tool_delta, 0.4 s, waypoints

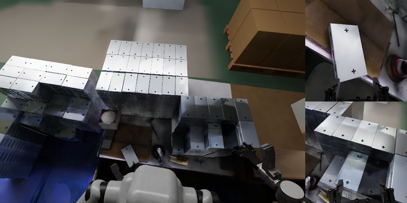R 473 787 140, -23 58 78, 96 -2 29, 70. L -149 1265 71, 15 71 69, 82 -48 31, 69. Camera 1359, 2 89 46, 100 -2 0

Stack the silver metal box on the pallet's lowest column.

L481475487503520446501
